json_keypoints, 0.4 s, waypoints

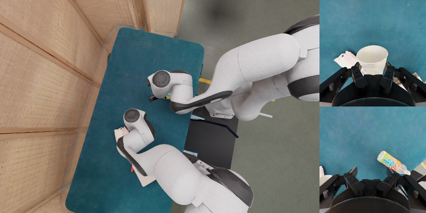R 383 -157 173, 0 0 -100, -69 -72 0, 85. L 459 96 92, -2 26 -96, -100 -4 0, 62. Camera 338 14 1021, 4 -13 -99, -95 -31 0
{"right": {"points": [383.3, -157.1, 292.6, 419.8, -119.7, 172.5, 346.9, -195.1, 172.7]}, "left": {"points": [460.9, 64.9, 207.7, 418.1, 94.6, 92.0, 500.2, 98.1, 91.7]}}

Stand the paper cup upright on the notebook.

{"right": {"points": [383.4, -157.1, 292.6, 419.7, -119.8, 172.5, 347.0, -195.1, 172.7]}, "left": {"points": [452.4, 90.1, 280.4, 409.0, 106.7, 162.5, 490.9, 109.3, 161.2]}}
